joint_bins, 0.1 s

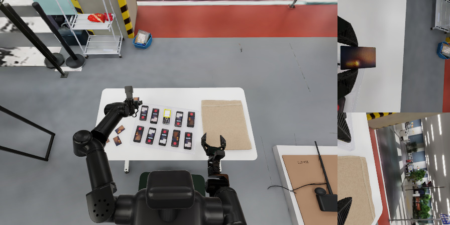R joints 31 -5 -2 -118 -13 -2 -6, 436 -279 140, 99 -10 -12, -11 -99 -12, 95. L joints -89 26 66 44 -54 28 22, 657 267 121, 58 4 -82, 9 -100 2, 43. Camera 66 -10 1243, 42 3 -91, 3 -100 -2

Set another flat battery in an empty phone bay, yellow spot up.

128 128 128 128 128 128 128 255 137 131 149 129 108 131 127 89
